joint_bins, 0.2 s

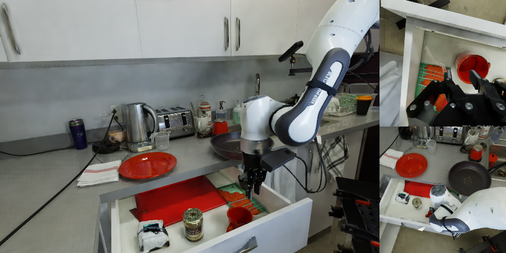R joints -9 15 22 -139 -12 152 48, 475 119 154, -1 0 -100, 41 91 -1, 42. Camera 355 708 568, 51 -82 -26, -86 -51 -7

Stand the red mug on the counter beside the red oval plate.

128 129 128 128 126 128 129 120
